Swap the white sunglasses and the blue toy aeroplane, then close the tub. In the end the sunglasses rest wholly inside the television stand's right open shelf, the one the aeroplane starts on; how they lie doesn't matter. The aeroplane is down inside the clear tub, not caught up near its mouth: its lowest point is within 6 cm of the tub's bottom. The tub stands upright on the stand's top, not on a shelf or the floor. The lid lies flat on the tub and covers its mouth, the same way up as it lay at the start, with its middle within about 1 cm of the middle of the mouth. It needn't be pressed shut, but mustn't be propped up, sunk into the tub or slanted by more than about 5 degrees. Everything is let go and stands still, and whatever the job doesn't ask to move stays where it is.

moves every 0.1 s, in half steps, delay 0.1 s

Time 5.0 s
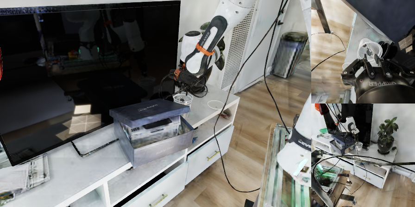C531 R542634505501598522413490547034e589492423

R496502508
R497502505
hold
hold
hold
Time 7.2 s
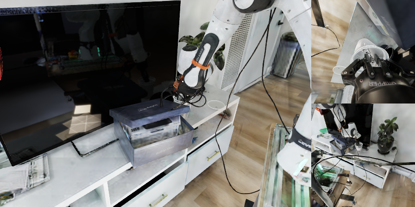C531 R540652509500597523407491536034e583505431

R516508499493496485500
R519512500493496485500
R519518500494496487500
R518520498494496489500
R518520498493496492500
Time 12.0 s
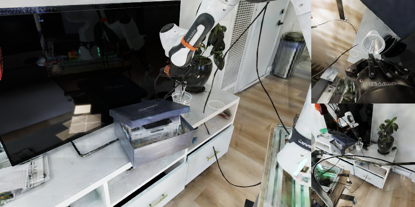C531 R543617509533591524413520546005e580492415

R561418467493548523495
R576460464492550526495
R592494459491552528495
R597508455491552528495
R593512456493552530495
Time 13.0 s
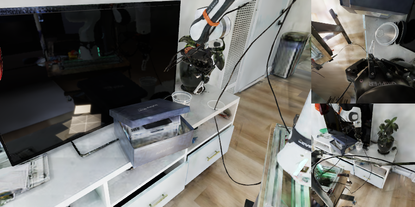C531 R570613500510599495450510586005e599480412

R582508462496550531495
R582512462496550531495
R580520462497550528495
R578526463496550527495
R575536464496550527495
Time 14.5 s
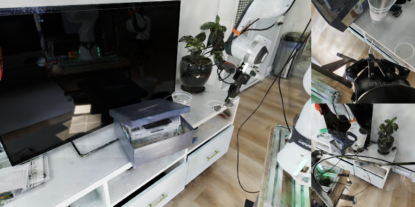C531 R598640486464593492524518596005e608485424

R533578493499528498495
R531580498499528498495
R530584502500530500495
R532594506500534500495
R533578504499526498495
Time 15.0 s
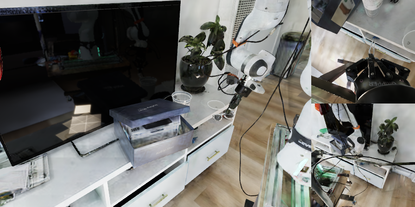C531 R600654484459591497540521589005e607493434

R531584511500526500495
R527588518503528501495
R523596524505532503495
R523580520504526501495
R521584525506524500495
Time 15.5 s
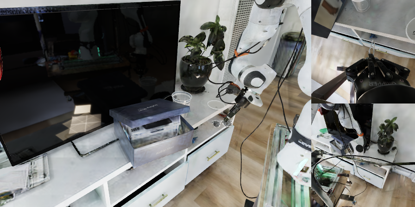C531 R601669486455589505552522582005e608505443

R514584535509524501495
R508590544511528502495
R511574532509522501495
R510576535511522502495
R506572538511520502495
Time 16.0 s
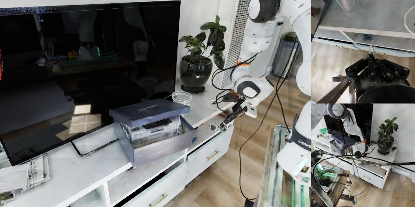C531 R600682493453587517562518576005e609517451

R504568543512520504495
R505562539509518503495
R509550527507514502495
R511542520504512501495
R511536513504512501495
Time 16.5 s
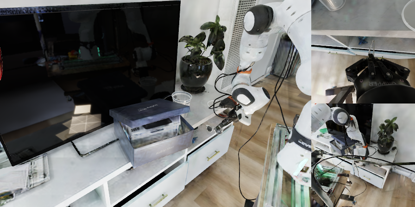C531 R597691500452583528568515572005e609527454

R512530511504510501495
R513528508502510499495
R514526504502508499495
R514524504500508500495
R513522502500508500495
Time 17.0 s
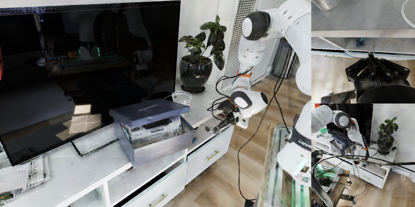C531 R596695504451581533570514570005e609532456

R515522501500510500495
R516518497499508498495
R516514492497506499495
R518510490497504497495
R518508490497504497495
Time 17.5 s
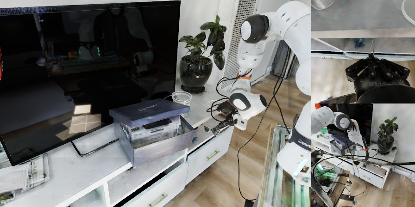C531 R596697505451580535571513569005e609535456

R518506490497504497495
R517506488497504497495
R517506488497504497495
R513504489
R509502490
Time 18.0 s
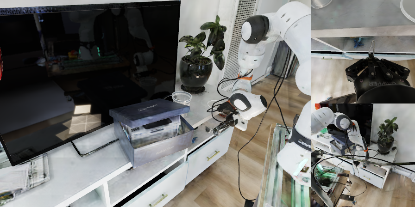C531 R598698505452580536572513568005e610535457

R504498492
R500496494
R499496496
R499496496
R499494498
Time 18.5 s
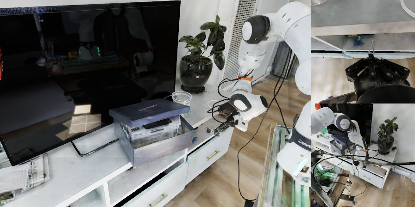C531 R598699504453581535573513567005e611536457

R499494498
R500494500
R498494501
R498494501
R498494501
R500496500
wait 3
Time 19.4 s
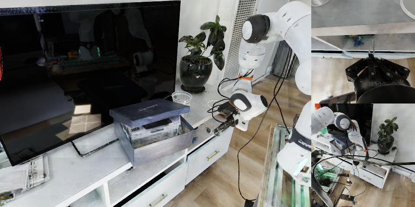C531 R598698504453581535573513567005e611535457

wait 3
R499506509499510504495
R494510515497520509495
R489516525495532516495
R485524530495542523495
R481530536495548529495
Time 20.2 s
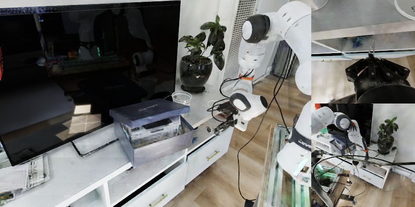C531 R598698506455580539579516559005e611536457

R481538542496552531495
R484544546496552531495
R485546549496554531495
R483546550496554533495
R482546553497552535495
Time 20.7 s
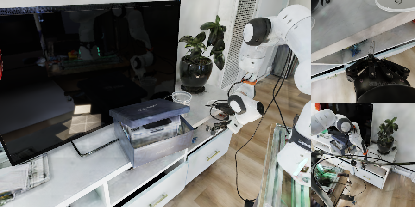C531 R595701511458575551590529532005e614540458

R481546555498552537495
R482548559498550537495
R479550564499548540495
R478550566500546542495
R483544556501534535495
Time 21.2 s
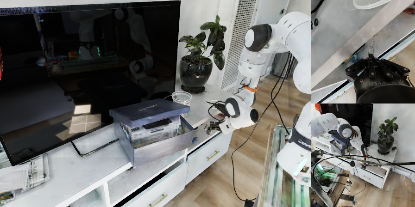C531 R591705519460568561588546506005e618548459

R488542551502530531495
R489538548503526528495e546574497
R488534546503524528495e545570495
R489532544505522526495
R496530537504518524495
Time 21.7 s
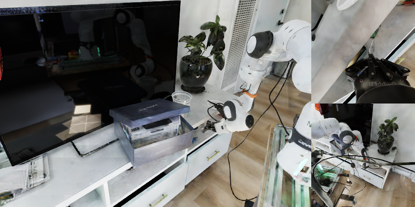C531 R588709525460562567582558496005e622556459

R496530531503516522495
R493530528503516522495
R492532526503516522495
R493532523505516521495
R496528520504512518495e528552490
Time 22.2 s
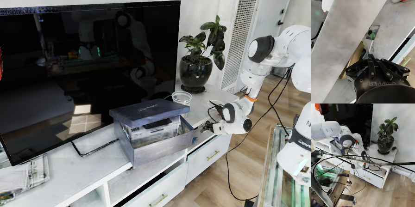C531 R587711528459558571576564491005e624561458

R501524516503510514495e527544491
R503518516502508512495
R505514515503506509495
R503512514503504508495
R502512512503504508495
